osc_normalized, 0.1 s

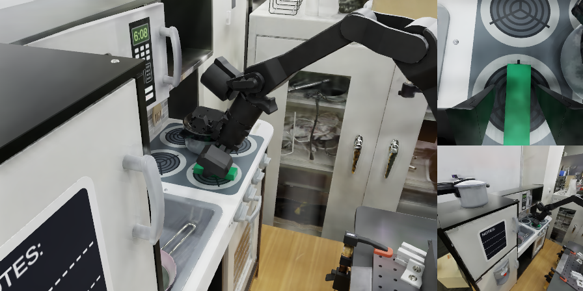R 499 -124 18, 46 1 -89, 7 -100 2, 50. Camera 237 537 477, 30 -81 -50, -94 -35 0

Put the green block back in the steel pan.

[-0.012, 0.001, 0.035, 0.019, 0.013, 0.000, -0.14]
